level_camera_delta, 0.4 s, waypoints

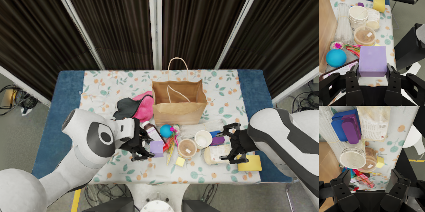R 214 700 120, -55 83 -3, 3 -1 -100, 74. L -56 713 119, 65 75 -12, 5 -19 -98, 45. Camera 874, -3 92 38, 100 3 0

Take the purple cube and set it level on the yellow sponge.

R445442513500496511501 L550464507509496500480
